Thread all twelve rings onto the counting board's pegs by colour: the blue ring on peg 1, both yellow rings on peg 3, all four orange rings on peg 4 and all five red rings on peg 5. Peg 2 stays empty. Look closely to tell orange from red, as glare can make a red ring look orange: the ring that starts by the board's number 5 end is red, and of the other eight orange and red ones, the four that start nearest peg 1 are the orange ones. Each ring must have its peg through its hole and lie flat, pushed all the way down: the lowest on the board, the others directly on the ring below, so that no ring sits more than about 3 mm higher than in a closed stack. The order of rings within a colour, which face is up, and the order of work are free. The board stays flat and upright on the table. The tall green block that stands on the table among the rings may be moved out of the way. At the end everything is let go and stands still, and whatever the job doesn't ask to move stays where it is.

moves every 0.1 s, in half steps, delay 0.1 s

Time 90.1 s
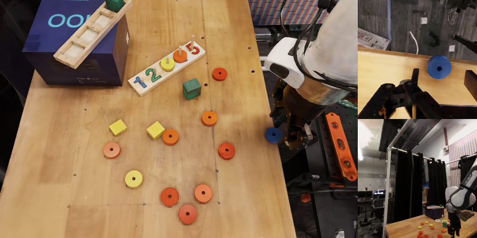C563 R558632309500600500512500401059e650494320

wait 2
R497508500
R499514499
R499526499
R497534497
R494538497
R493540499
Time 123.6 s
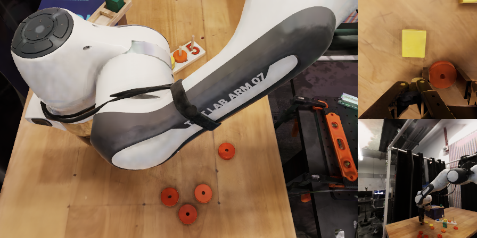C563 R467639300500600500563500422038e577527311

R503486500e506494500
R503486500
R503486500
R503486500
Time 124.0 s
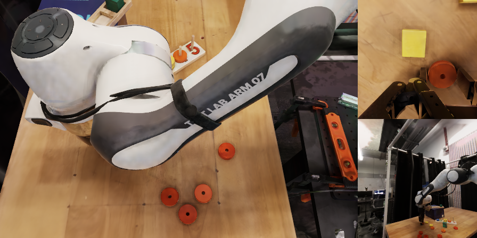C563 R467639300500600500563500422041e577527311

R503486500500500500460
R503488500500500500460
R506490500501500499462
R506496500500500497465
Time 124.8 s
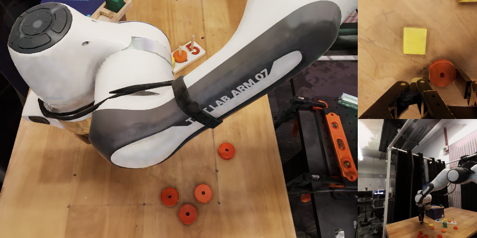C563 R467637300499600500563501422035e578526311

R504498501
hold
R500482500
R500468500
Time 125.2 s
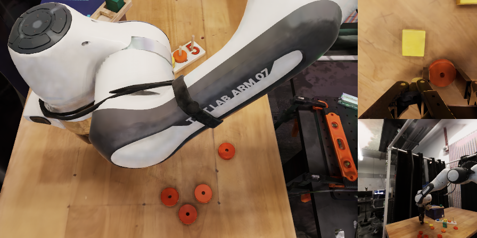C563 R467637300500600500563500422035e578526311

R504436507
R509410514
R525400543
R543402571
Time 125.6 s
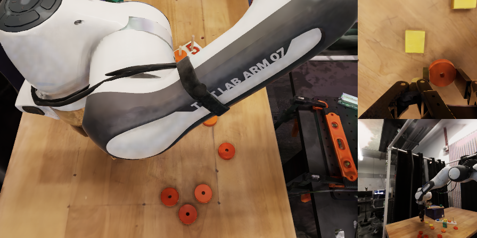C563 R468629301500600501562500422035e581522312

R562424598
R575446613
R583466618
R585480617
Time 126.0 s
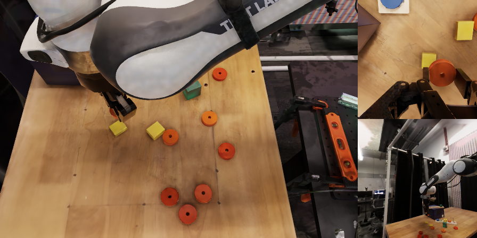C563 R475616316500600502562501422035e589513316

R583490613
R579496611
R575504610494500506490
R569508610496500507490
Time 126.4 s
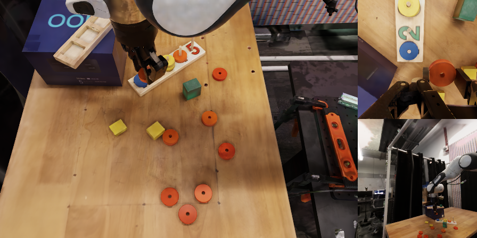C563 R489615336503600502562499422035e598507321

R565516609496500507490
R562520606496498507490
R550524589497498509490
R540526577497498509490
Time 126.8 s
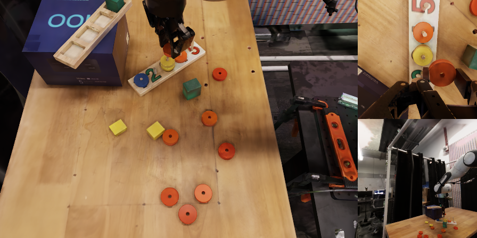C563 R501617354504600501562498421035e605503325

R522522552497498509490
R509518537497498509490
R496510518499500510490
R487502507499500510490
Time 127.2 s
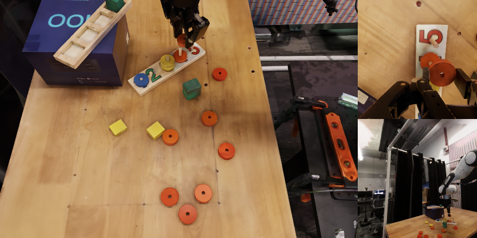C563 R508621363504600500562498422035e607503328

R482498502499500510490
R480496500499500507490
R480496500499498507490
R480496500499498507490
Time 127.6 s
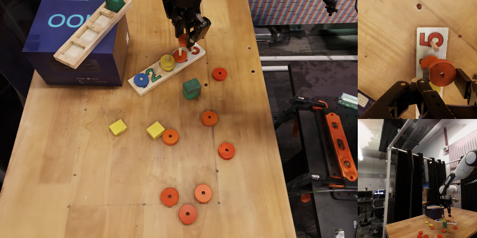C563 R508621363504600500562498421035e607502328

R482496502499500507490
R487498502
R493500502
hold
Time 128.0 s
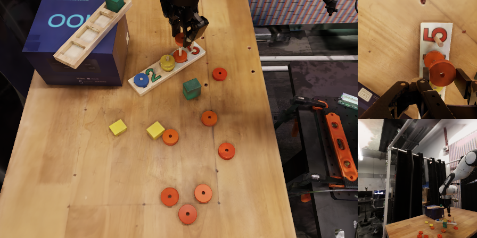C563 R506621363500600500562500422035e607502328

hold
hold
hold
R497504497
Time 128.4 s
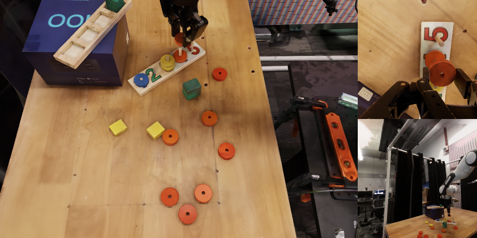C563 R506621363500600500562500422035e607502328

R496508496
R494510497
R494514497
R496518499
R496522499
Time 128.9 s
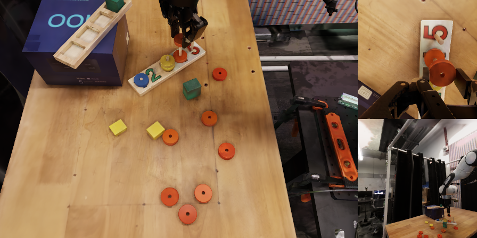C563 R505621363500600500562500422035e607502328

R497522500
R497520500
R497516500
R497514500
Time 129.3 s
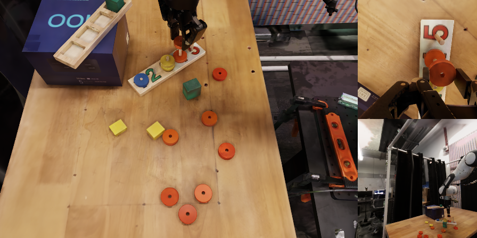C563 R505623363500600500562500422035e606503328

R497512500
R499512501
R499512501
R499512501
R499512501
R499508501
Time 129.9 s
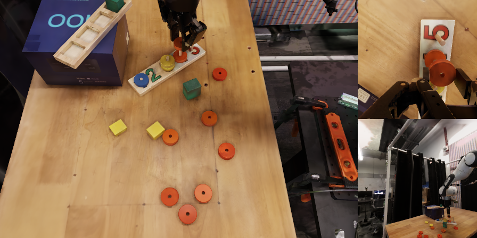C563 R505624363500600500562500422035e606503328

R499504501
R499502501
hold
hold
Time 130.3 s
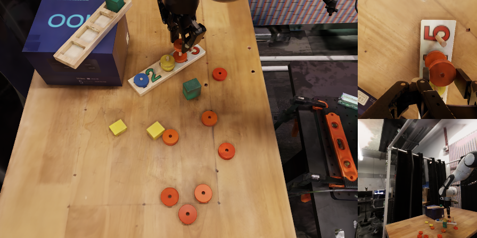C563 R505625363500600500562500422035e605504328

hold
R499500501
hold
hold
R499502501
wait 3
R499504499
hold
R499506499
R499506499
R499510499
R497514500
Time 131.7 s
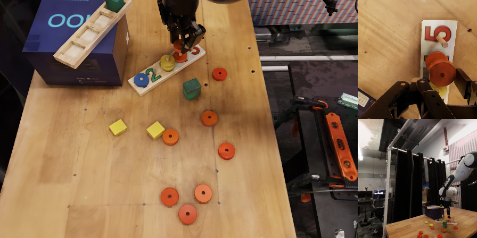C563 R505626363500600500562500422035e604504328

R497518500
R497520500
R497518500
R499518499
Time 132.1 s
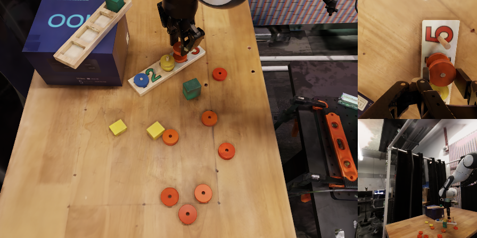C563 R505628363500600500562500421035e603505329

R499516499
R499514499
R500514497
R500514497
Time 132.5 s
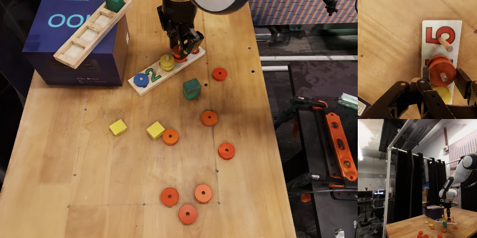C563 R505631363500600500562500421035e601506329

R500514497
R501512499
R503508497
R503504497
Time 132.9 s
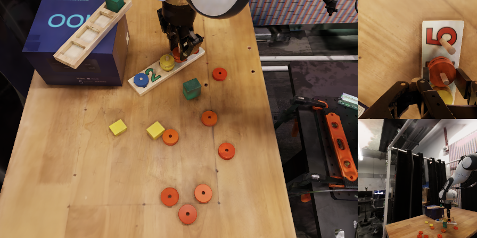C563 R504633363500600500561500421035e600506329

R503502497
R503502497
R503502497
R503502497
R503502497
R503502497
R503502497
R503502497
R503502497
R503502497
R503500497500498500525
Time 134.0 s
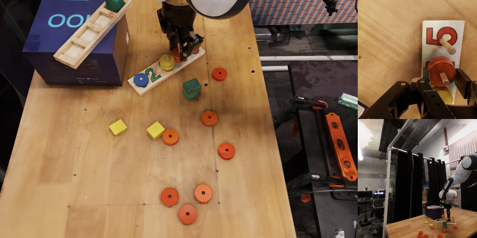C563 R504633363500600500562500421035e600506329

R503500497500498500525
R503498497500500500525
R501496499500500500518
R500476500500500500508
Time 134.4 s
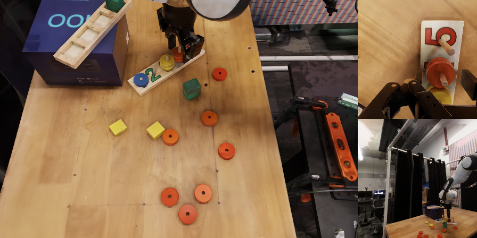C563 R505634363500600500562500422055e600506329

R500456500
R509430476500492500500
R520406453500482500500
R540406411500470497500
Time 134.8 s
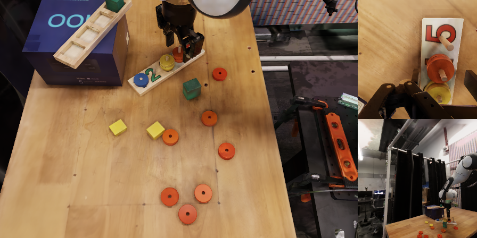C563 R504631362499600500564501423059e602505328

R562416382501460496500
R577444367501452496500
R587468365504450496500
R590498373506452494500
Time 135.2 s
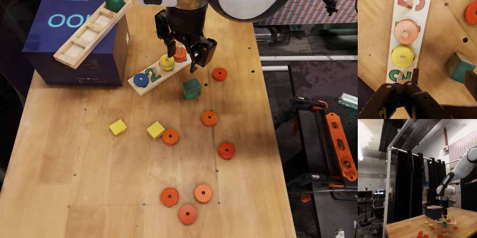C563 R508622343498600497577500436059e611500324

R585518382506454497500
R567536409508462500500
R554548432507470501500
R537544464507480501500
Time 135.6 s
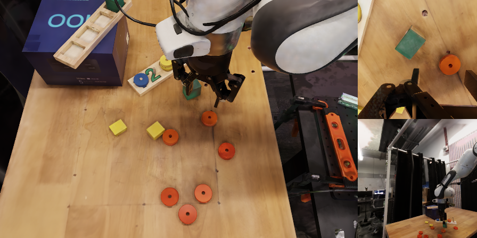C563 R518626323500600497589498455059e618497320

R524536487507488501500
R510518504507494501500
R500504511506496500500
R496496513506496500500
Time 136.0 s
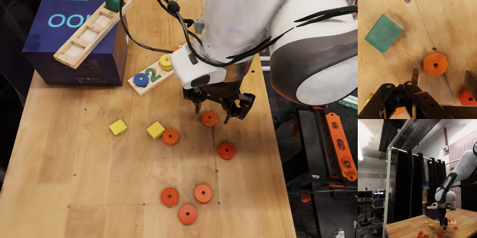C563 R523632318500600498591499459059e618497319

R495492511506496500500
R495492511506496500500
R495492511506498500500
R493492510
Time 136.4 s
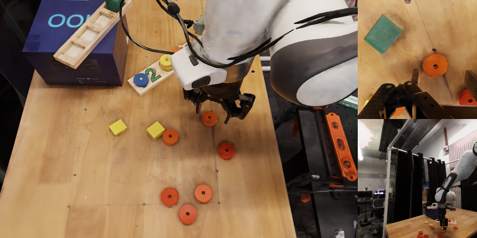C563 R523633318500600498592499461059e618497319

R495492509
R496494507
R500496506
R502498504
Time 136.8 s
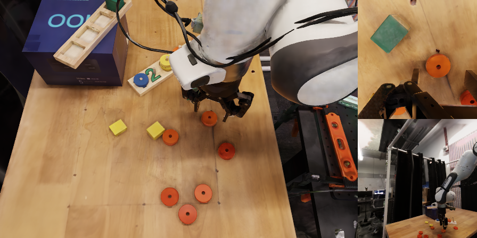C563 R522632319500600500592500462059e618497319

hold
hold
hold
hold
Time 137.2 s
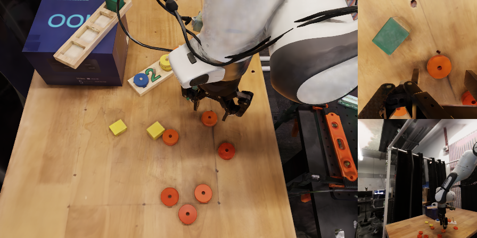C563 R522632320500600500592500461059e618497319

hold
hold
hold
R500508500
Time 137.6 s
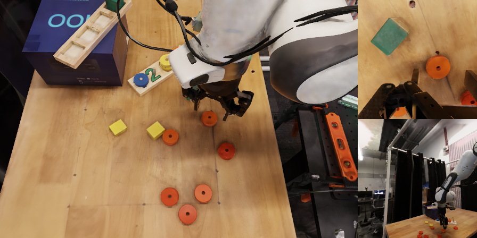C563 R522632320500600500592500460059e617498319

R500514500
R500526500
R500536500
R499540501
R494540500
R492534500
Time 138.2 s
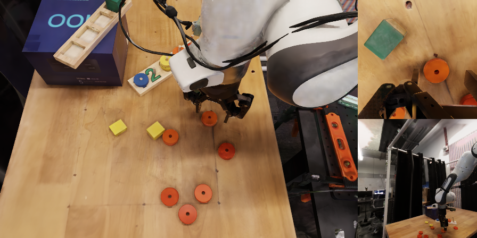C563 R523635320502600500592498460059e616498319

R492528500
R492520500
R492514500
R492512500500498506493
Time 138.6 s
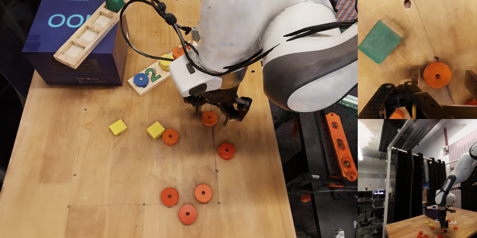C563 R523638320503600500592497460059e613499319

R492510500500498506493
R494510500499498504488
R499510501500498503494
R501506501499498501490
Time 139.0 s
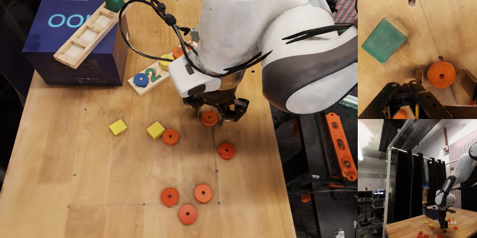C563 R522638320501600500592499461048e613499319

R503502500499498501495
R503500500500498500460
R503498500500500500460
R503500500500500500460
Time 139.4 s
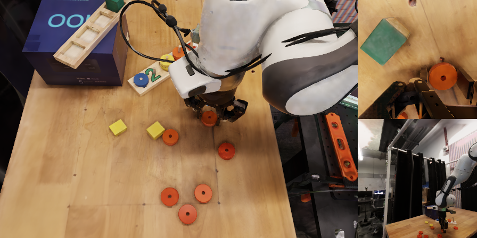C563 R521639320500600500592500461038e612499319

R506496500500500500464
R506478500500500500464
R506460500500500500464
R500422514500506500490
R496390527499512499490
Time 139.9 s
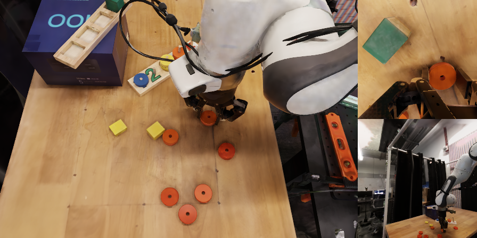C563 R521638320499600500592501461036e613499319

R485380563500526497490
R474386591500538497490
R465420615498548496490
R459454627498554496490
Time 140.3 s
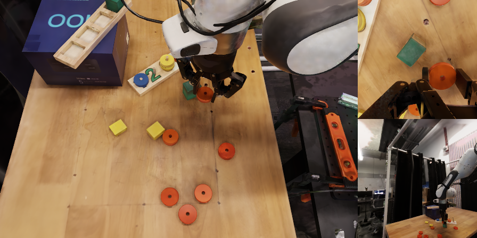C563 R518623330498600500587502451036e620497320

R454486630497554494490
R448508627497552494490
R446518609496542493490
R446522592496534493490
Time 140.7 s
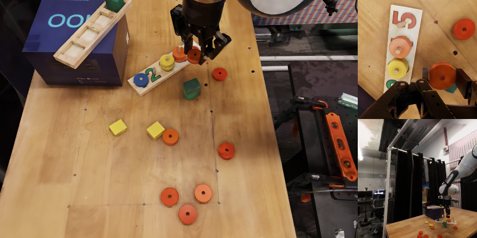C563 R513619352497600502572504431036e617498324

R452516562496524493490
R460508539494516494490
R471500513493512496490
R480496498493508496490
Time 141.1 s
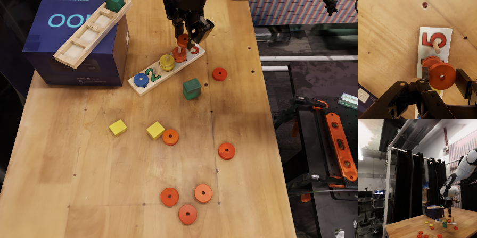C563 R508623364498600503565504424036e609502328

R487494488493508496490
R491494486493506496490
R493494485493506496490
R493494485493506496490
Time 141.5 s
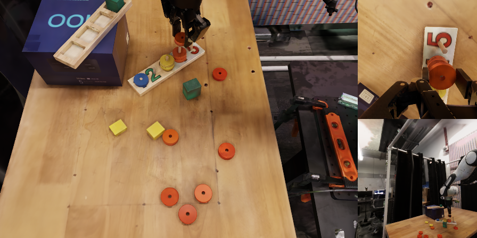C563 R507623365498600503564503424036e607502328

R493496487494504497490
R493498490
R496500493
R498502496
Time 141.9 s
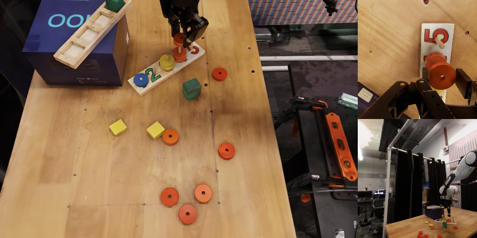C563 R506622364500600500563500422036e607503328

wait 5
R500500500
R500504500
R500508500
R500512500
R500514500
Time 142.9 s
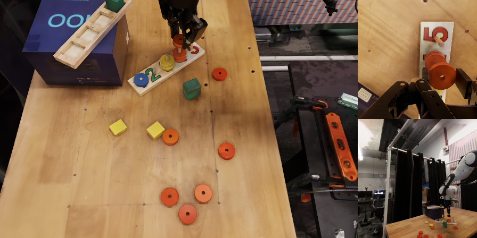C563 R506622363500600500563500422036e606503328

R499514501
R499512501
R497510500
R496508502
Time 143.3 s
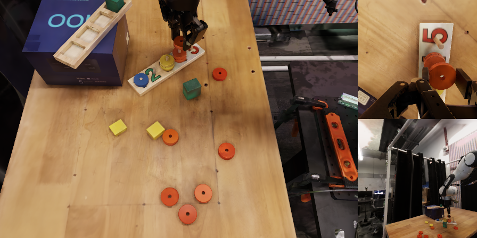C563 R506624363501600500563499422036e605503328

R496506502
R496506502
R496506502
R496506502
R496506502
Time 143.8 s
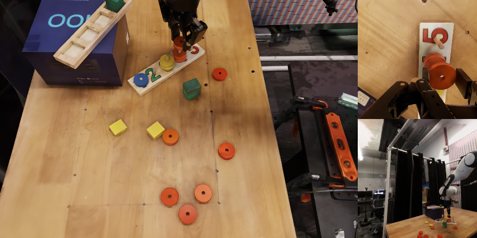C563 R506624363501600500563499422036e605503328

R500506500
R501504499
R503504500
hold
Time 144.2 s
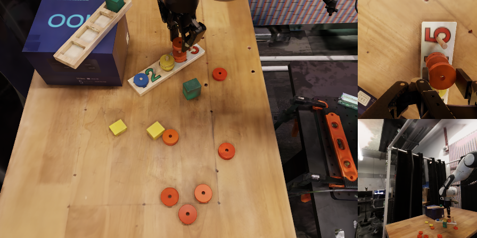C563 R505625364500600500563500422036e605504328

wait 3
R503500500
R503502500
hold
R500502500
R500504500
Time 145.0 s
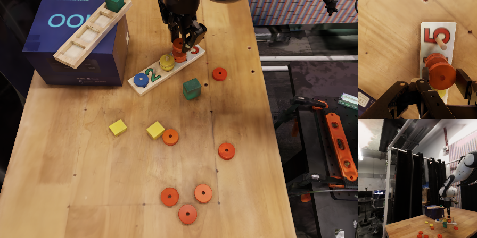C563 R505626364500600500563500422036e605504328

R500508500
R500512500
R500518500
R500522500
R500518500
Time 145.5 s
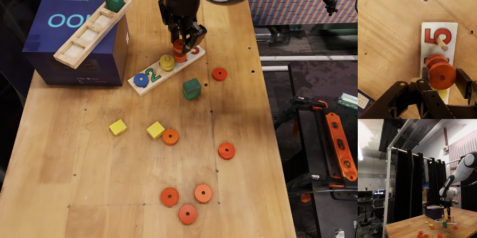C563 R506627363500600500562500422036e604504328

R500518500
R497516500
R499514501
R499512501
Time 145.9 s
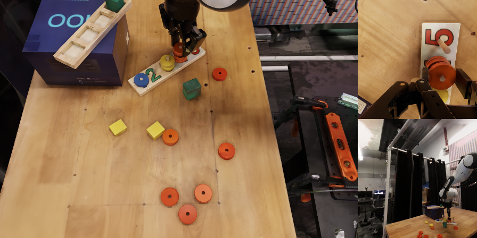C563 R506630363500600500562500422036e603505329

R499508501
R499504501
hold
hold
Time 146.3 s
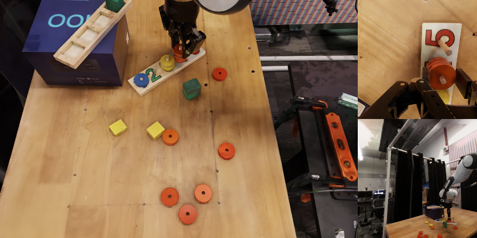C563 R506631363500600500562500422036e602505329

hold
R500498500500500500524
R499496501500500500524
R500494500500500500524
R500494500500500500517
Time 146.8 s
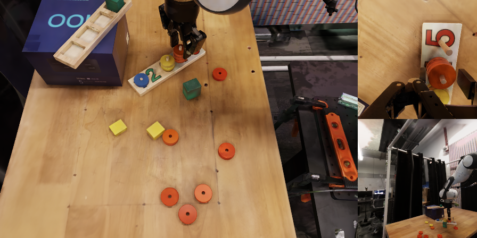C563 R506631363500600500563500422047e602505329

R500478500500500500508
R499462499
R497450477500512500500
R497442453499522499500
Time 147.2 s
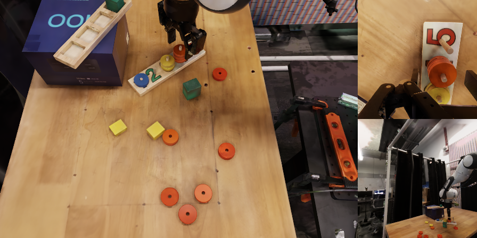C563 R505630364499600500562501422060e603505329

R499452417498536496500
R500466390498546496500
R501482374500552494500
R505496370500556494500
